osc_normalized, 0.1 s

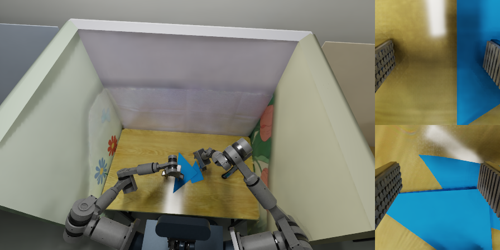R 467 -51 64, 23 13 -96, -82 -51 -26, 63. L 366 109 10, 1 5 -100, -10 -99 -5, 71. Camera -82 -10 1306, 56 4 -83, 8 -100 1

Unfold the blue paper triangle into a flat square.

[0.008, 0.004, 0.005, 0.000, 0.000, 0.000, -0.55, 0.000, 0.000, 0.000, 0.000, 0.000, 0.000, -0.73]
